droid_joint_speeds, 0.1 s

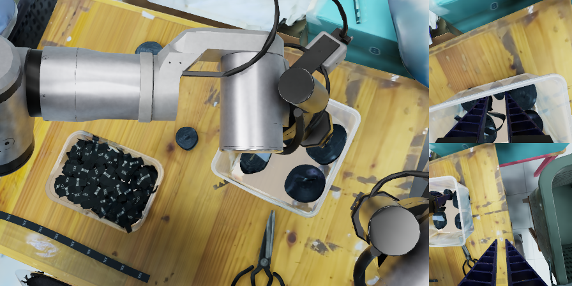R joints -40 -67 51 -132 -51 77 -8, 299 -199 129, 27 8 -96, -18 -98 -13, 15. L joints -73 16 -80 -63 57 61 37, 420 -36 29, 26 -10 -96, -35 -94 0, 29. Camera 198 -147 854, 17 26 -95, 35 -92 -19

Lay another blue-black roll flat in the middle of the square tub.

[0.00, 0.00, 0.00, 0.00, 0.00, 0.00, 0.00, 0.86, -0.23, 0.73, 0.13, -1.17, 0.06, 0.42, -0.18, 0.72]
